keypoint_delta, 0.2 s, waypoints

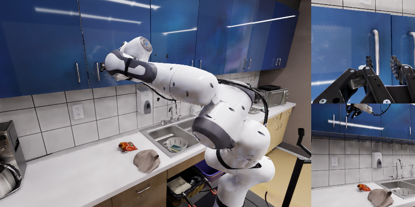R -285 73 859, -72 35 60, -64 1 -77, 35. Camera 758, 0 30 95, 100 0 0

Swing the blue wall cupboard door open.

R464509529495498496501497503
